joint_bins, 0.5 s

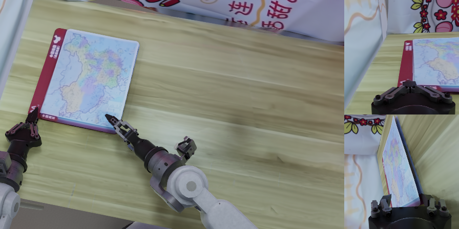R joints -45 71 -26 105 114 0 29, 414 202 37, 48 76 -43, -23 -36 -90, 67. L joints 102 -60 -49 -113 -35 13 -2, 417 423 8, 90 6 -43, 6 -100 -1, 0. Camera 175 -6 1110, 26 5 -96, 19 -98 0

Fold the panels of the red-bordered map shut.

112 132 117 131 92 157 106 85 128 128 128 128 128 128 128 0
